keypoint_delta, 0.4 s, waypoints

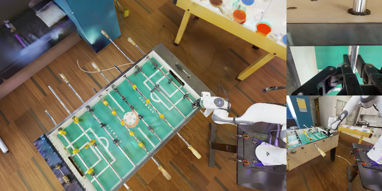R 463 1317 264, -17 97 17, -75 -2 -66, 17. Camera 1396, 0 97 25, 100 0 0

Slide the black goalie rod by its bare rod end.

R506499492488499491513501513
